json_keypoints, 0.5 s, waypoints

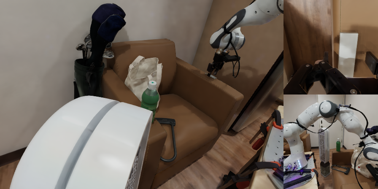R 544 -415 17, 0 -1 -100, 28 96 0, 66. Camera 268 662 483, 53 -61 -59, -70 -71 9
{"arm": {"points": [543.1, -413.9, 137.2, 531.5, -455.7, 17.4, 555.5, -373.6, 17.0]}}

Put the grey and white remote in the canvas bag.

{"arm": {"points": [544.5, -414.4, 136.6, 532.5, -455.9, 16.7, 556.6, -373.4, 16.5]}}
